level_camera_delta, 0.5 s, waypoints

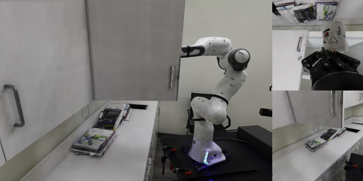R -72 91 1035, -76 59 28, -29 7 -95, 8. Camera 745, 0 28 96, 100 0 0

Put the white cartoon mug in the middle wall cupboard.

R472487500500501499492
